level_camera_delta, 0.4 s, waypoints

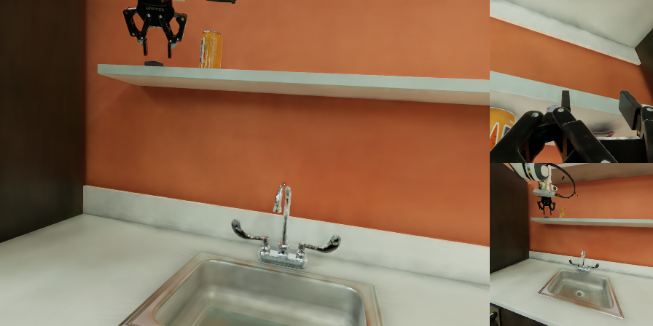R -222 -136 821, -5 86 51, -100 0 -10, 50. Camera 402, 1 15 99, 100 -7 0

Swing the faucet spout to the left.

R622629456498527498499
